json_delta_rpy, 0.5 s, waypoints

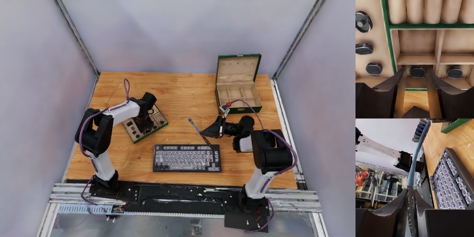R 266 -91 150, 7 100 2, 32 -1 -95, 9. L 310 206 23, 17 17 -97, 65 -76 -2, 27. Camera -146 -47 954, 50 9 -86, 13 -99 -3

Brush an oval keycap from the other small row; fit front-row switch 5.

{"right": {"position": {"x": -2.2, "y": 1.5, "z": -0.2}, "rotation": {"roll": 0.0, "pitch": -0.1, "yaw": 0.3}, "grip": 0.00}, "left": {"position": {"x": 0.9, "y": -0.7, "z": -0.4}, "rotation": {"roll": -0.4, "pitch": -0.2, "yaw": -0.4}, "grip": 0.00}}
